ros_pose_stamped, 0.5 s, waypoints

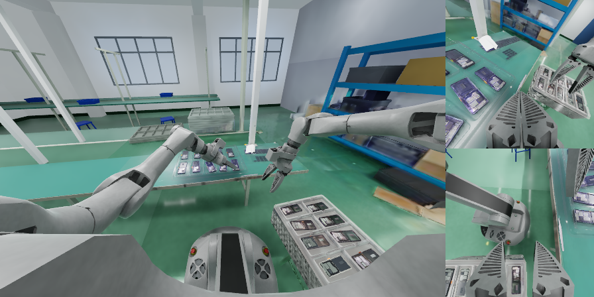R 260 -208 69, -7 33 -94, 98 22 0, 81. L 372 -35 93, 25 -67 -69, -75 -59 30, 0. Base. Camera -237 22 586, 86 2 -51, 1 -100 -2
right_pose: {position: {x: 0.2598, y: -0.2077, z: 0.0693}, orientation: {x: -0.617, y: -0.768, z: -0.109, w: 0.136}}
right_gripper: {position: 0.0805}
left_pose: {position: {x: 0.3717, y: -0.0354, z: 0.0930}, orientation: {x: 0.850, y: -0.353, z: 0.267, w: 0.285}}
left_gripper: {position: 0.0000}
base: {forward: 0.0000, left: 0.0000, turn_left: 0.000}

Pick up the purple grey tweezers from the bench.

right_pose: {position: {x: 0.2600, y: -0.2077, z: 0.0695}, orientation: {x: -0.617, y: -0.768, z: -0.109, w: 0.136}}
right_gripper: {position: 0.0803}
left_pose: {position: {x: 0.3717, y: -0.0353, z: 0.0929}, orientation: {x: 0.850, y: -0.353, z: 0.267, w: 0.285}}
base: {forward: 0.0227, left: 0.0106, turn_left: -0.006}
